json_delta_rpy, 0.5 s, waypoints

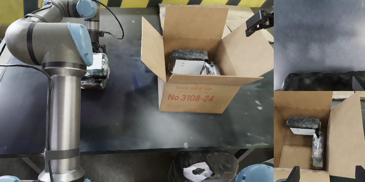R 378 -393 422, 48 -2 -88, -1 -100 2, 87. L 682 197 36, -47 7 -88, -16 -99 0, 87. Camera -117 18 761, 64 -5 -77, -5 -100 3

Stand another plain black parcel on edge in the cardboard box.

{"left": {"position": {"x": -31.4, "y": 9.9, "z": -3.2}, "rotation": {"roll": 0.0, "pitch": 0.4, "yaw": 4.0}, "grip": 1.00}}
